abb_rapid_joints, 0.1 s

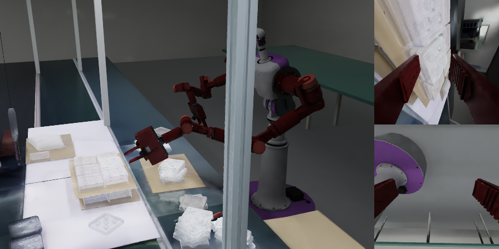R joints 157 -39 -125 -107 85 128 46, 321 -401 7, -38 1 -92, 1 -100 -2, 92. L joints 6 93 -73 -50 -16 47 -88, 967 282 163, 85 -26 -46, 44 -14 89, 36. Base. Camera 1271 1861 900, -33 -88 -34, -94 35 0
T_ROB_R: MoveAbsJ [157.0,-39.0,-124.8,-106.7,85.2,128.3,46.1], vmax, fine, tool0;
T_ROB_R: g_MoveTo 92.0;
T_ROB_L: MoveAbsJ [6.4,92.9,-73.4,-50.2,-16.0,46.9,-87.5], vmax, fine, tool0;
T_ROB_L: g_MoveTo 35.5;
Set_base [0.0,0.0,0.0];

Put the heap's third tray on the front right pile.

T_ROB_L: MoveAbsJ [7.4,92.4,-73.4,-51.9,-17.0,47.2,-86.3], vmax, fine, tool0;
T_ROB_L: g_MoveTo 36.0;
